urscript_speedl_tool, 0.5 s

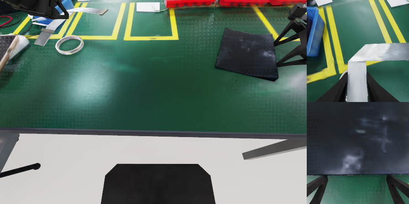R 405 302 357, -41 90 15, 33 -1 95, 100. L -279 224 434, 19 77 61, 96 0 -29, 31. Base. Camera 321, 0 87 50, 100 0 0

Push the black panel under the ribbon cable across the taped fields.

speedl(in_tool([0.027, -0.001, 0.011, 0.03, 0.01, -0.06]), a=5) # right
rq_move(0) # right
speedl(in_tool([0.000, 0.000, 0.000, 0.00, 0.00, 0.00]), a=5) # left
rq_move(186) # left
set_base([0.000, 0.000, 0.000])
